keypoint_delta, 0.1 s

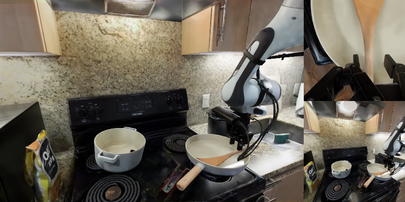R 378 380 604, -1 100 0, -15 0 99, 46. Camera 464, -1 26 97, 100 3 0

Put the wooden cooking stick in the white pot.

R499526502500500494499500503
